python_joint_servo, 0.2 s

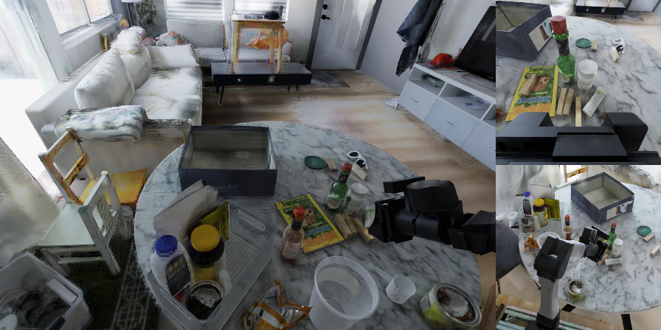R joints -9 101 57 3 13 11, 428 -99 62, 68 -34 -65, -45 -90 0, 31. Camera 378 444 583, 57 -55 -62, -66 -75 5
arm.servo_j([-0.155, 1.771, 0.987, 0.048, 0.236, 0.198])
arm.gripper.move(0.031)

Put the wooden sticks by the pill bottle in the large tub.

arm.servo_j([-0.166, 1.809, 0.984, 0.080, 0.219, 0.197])
